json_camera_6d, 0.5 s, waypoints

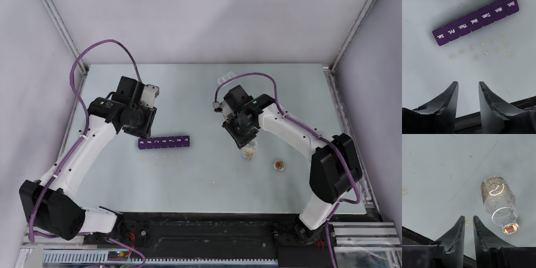R 136 35 959, -16 31 94, 77 -56 31, 10. L -182 -6 895, 17 5 98, 94 29 -18, 24. Camera 963, -1 -51 -86
{"right": {"position": [0.136, 0.035, 0.959], "rotation": [-0.617, -0.773, 0.147, 0.771, -0.556, 0.311], "gripper": 0.010}, "left": {"position": [-0.182, -0.006, 0.895], "rotation": [0.291, -0.957, -0.002, 0.941, 0.287, -0.181], "gripper": 0.024}}

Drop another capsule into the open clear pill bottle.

{"right": {"position": [0.177, 0.010, 0.965], "rotation": [-0.575, -0.805, 0.146, 0.802, -0.518, 0.299], "gripper": 0.000}, "left": {"position": [-0.181, -0.006, 0.895], "rotation": [0.293, -0.956, -0.004, 0.940, 0.289, -0.183], "gripper": 0.025}}
